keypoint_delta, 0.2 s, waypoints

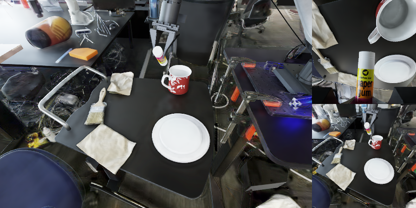R 8 226 464, -19 96 -22, 95 12 -30, 27. Camera 438, 0 70 71, 100 0 0

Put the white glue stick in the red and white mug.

R528468529496485459472483465
